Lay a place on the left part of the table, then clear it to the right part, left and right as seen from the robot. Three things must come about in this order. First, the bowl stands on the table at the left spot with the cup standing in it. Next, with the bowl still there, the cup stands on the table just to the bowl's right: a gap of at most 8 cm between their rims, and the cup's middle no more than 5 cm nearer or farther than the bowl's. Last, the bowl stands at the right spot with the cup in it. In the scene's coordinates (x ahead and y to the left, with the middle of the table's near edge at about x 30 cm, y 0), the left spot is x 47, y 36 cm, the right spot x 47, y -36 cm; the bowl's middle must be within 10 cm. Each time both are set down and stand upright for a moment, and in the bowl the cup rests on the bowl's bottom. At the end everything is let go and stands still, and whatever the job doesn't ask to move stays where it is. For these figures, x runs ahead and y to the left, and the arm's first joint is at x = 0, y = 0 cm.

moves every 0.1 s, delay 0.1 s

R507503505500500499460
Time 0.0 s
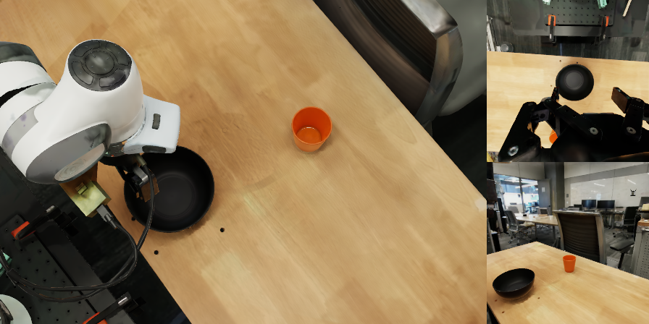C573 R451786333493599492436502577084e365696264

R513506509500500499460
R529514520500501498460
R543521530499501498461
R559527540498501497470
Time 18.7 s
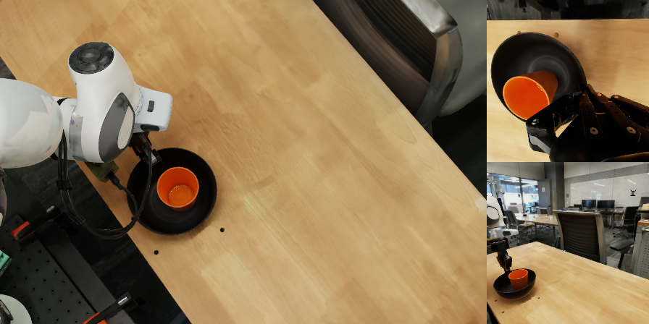C573 R452854360513598484441521578004e406700306

R490469505
R493473500
R495479495
R496484493
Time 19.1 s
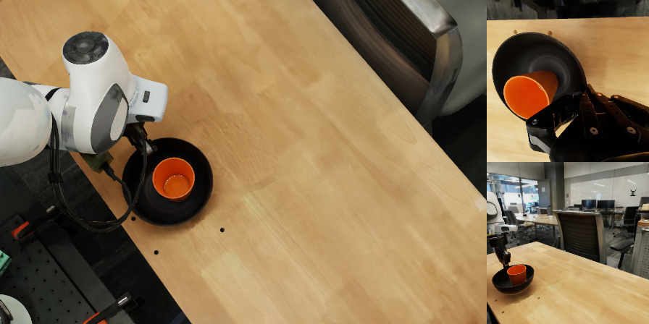C573 R451850364513598485442520579004e404699305

R495487492
R495487492
R496488494
R497490495
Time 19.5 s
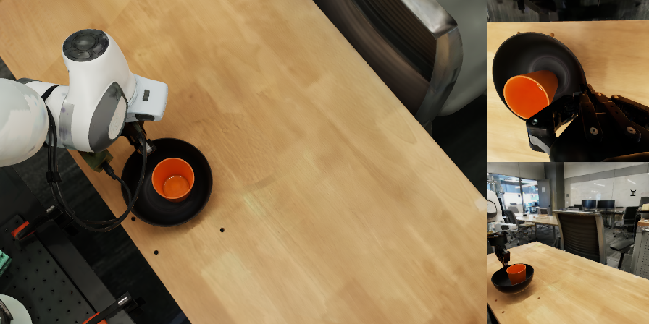C573 R450848363512598484441521578004e403698303

R497495496
R498499496
R498502498
R499503499
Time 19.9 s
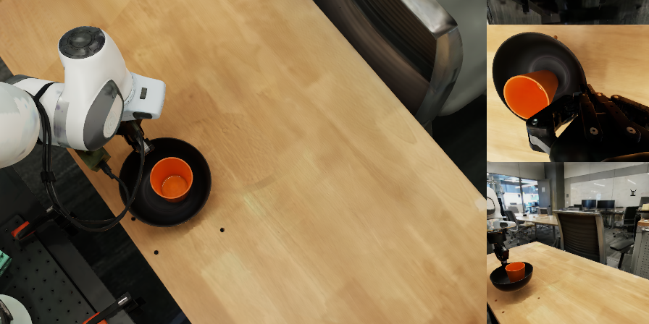C573 R449846361513598483440521577004e401697302

R500502501
R501502502
R501501502
R501501502
R501501502
R501501502
R501501502
R501501502
R501501502
R501501502
R501501502
R501501502
R501501502
R501502502
R501502501
R501502501
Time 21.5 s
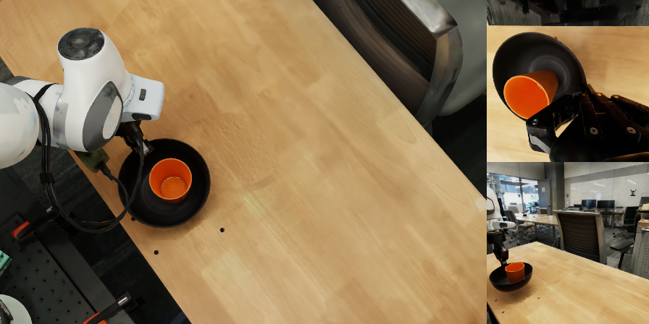C573 R449846361513598483440521577004e401697302

hold
hold
hold
R496500509
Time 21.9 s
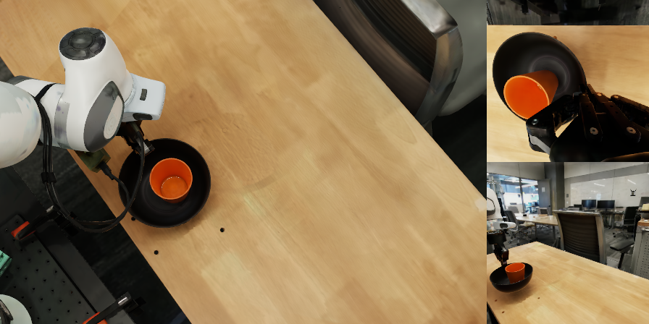C573 R449847362512598483440521577004e401697302

R491499517
R480499538
R469500556
R458500572
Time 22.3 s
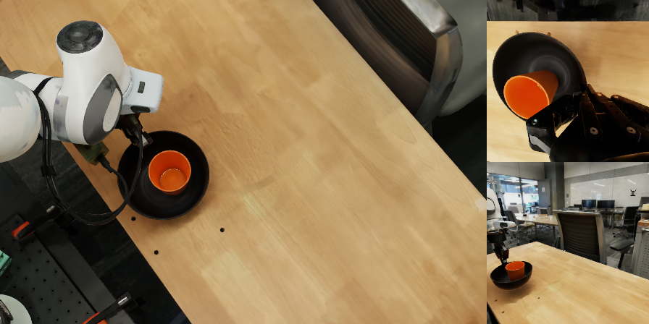C573 R446846370513598486440519578004e402699306

R453501581
R452502585497501501497
R454503586497502501497
R457504585497502500497
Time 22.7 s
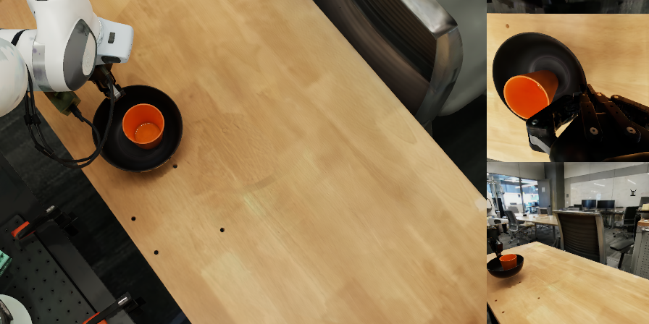C573 R432845395513598487439518577004e402704316

R458505585497502500497
R461505580496502500497
R463506576496502500497
R468511567496502500497
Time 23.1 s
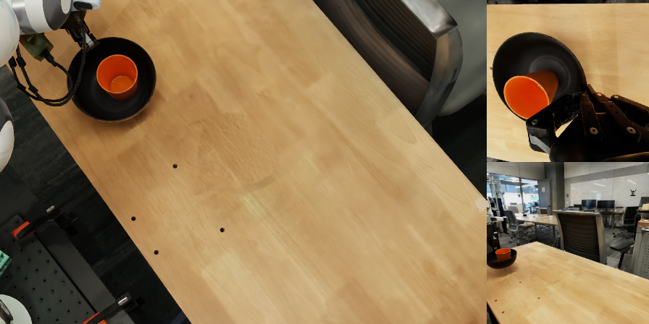C573 R420846419512598487439518577004e403712329

R472517559496502500497
R479525544496502499497
R486530532497502499497
R493529518497502499497
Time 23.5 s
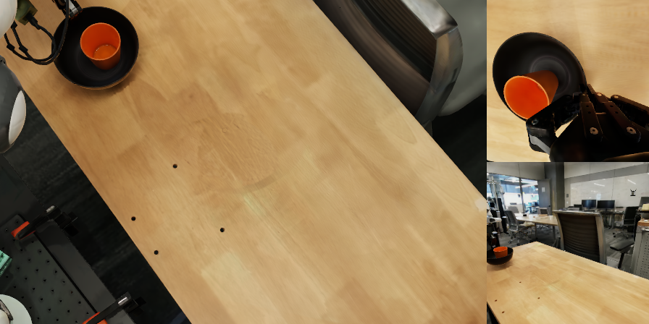C573 R411851434511599486439517578004e402722339

R499525509497501498497
R503514504497501497497
R503510501498500497496
R502509500498500497523
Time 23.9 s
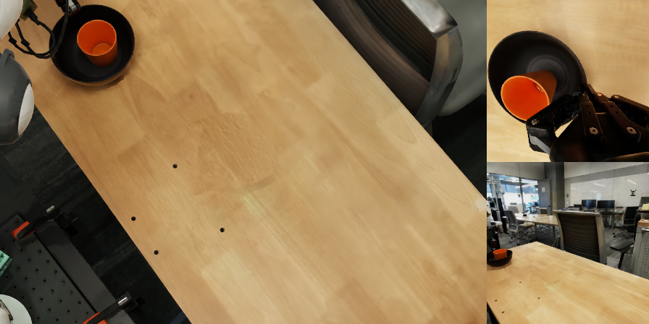C573 R411855436510598485440518578004e403727344

R502508500498500497523
R502508500498500497522
R502506500498500497513
R501503500499500497500
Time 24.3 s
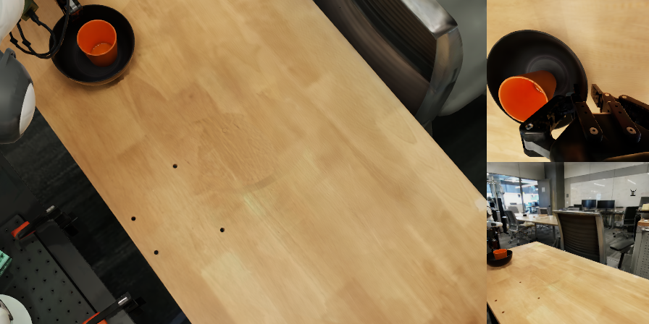C573 R411857437510598485440518578028e403729344

hold
R500498498
R501497498
R502497497
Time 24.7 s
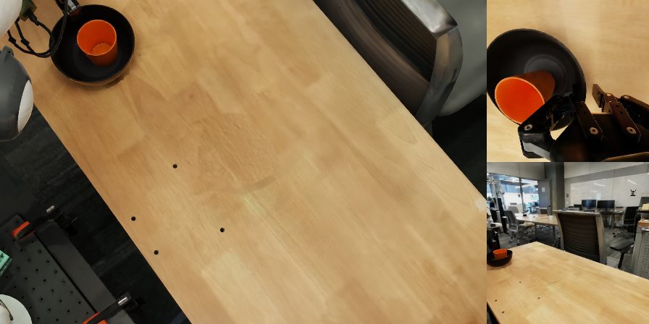C573 R411858437512598484441520578028e402729345

R502498498
R501498498
R500498498
R498490500500499500505
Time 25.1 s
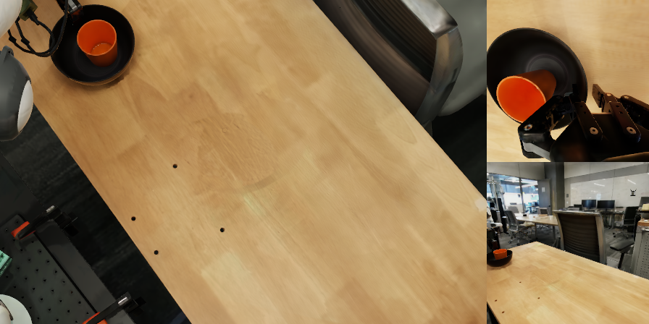C573 R411858437512598484441520578028e402729345

R497481501500499500505
R495463504
R491448507500499501500
R494446502502499503500
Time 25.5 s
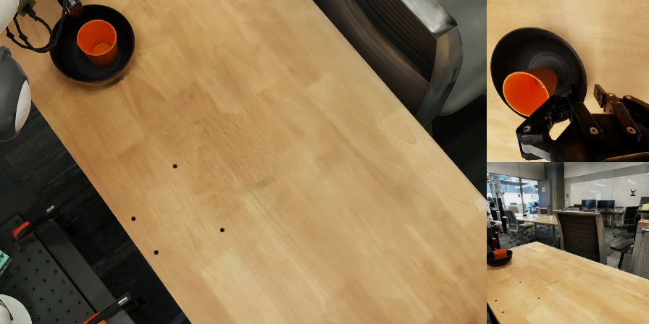C573 R412851438514598484441521578033e401727343

R497451495503499505500
R508470479503499506500
R519487463503499507500
R521499459503499507500
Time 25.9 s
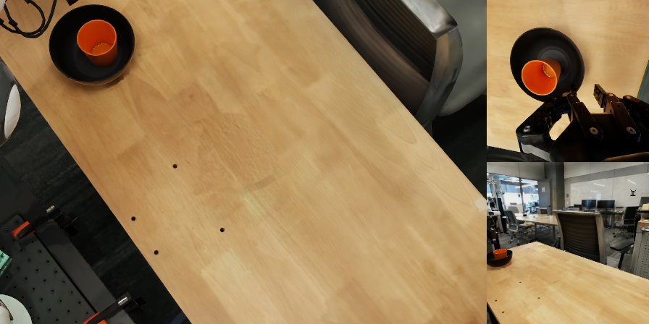C573 R414838437513598486442519579033e401720338

R517504463505498507500
R506503474505498506500
R496501484504498505500
R490499491503498505500
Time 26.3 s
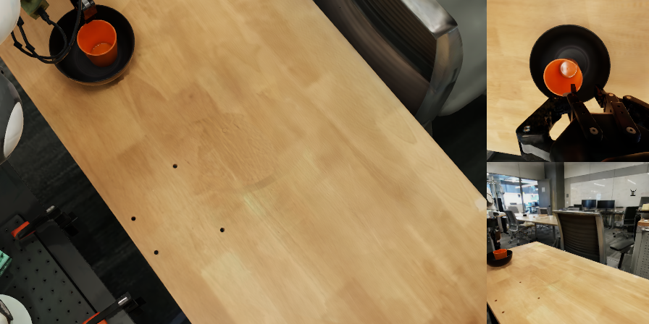C573 R421840429511599488442516580033e403716333

R489498496503498505500
R490499498503498504500
R493499498503498504500
R495499497503499503500
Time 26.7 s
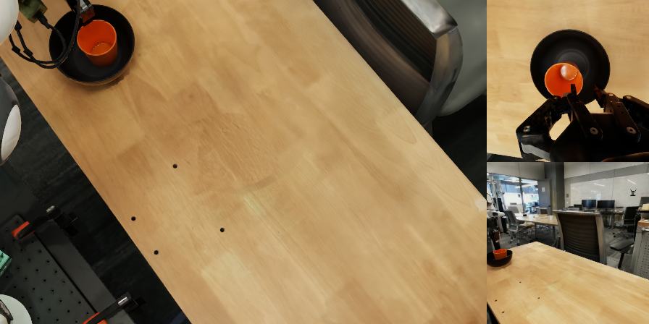C573 R419839428509599489441514579033e403714332

R498499497
R499499498
hold
hold
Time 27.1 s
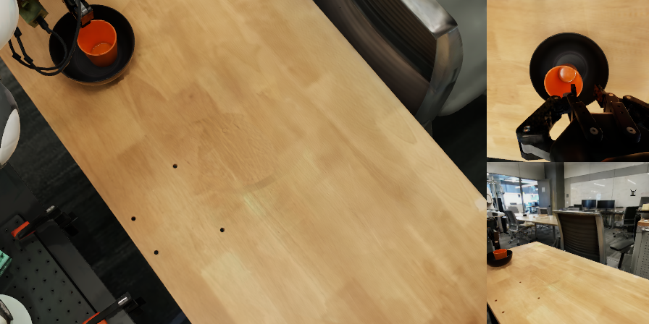C573 R419839427507599491440512579033e403713330

hold
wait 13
R504508501
R507515500
R510524499
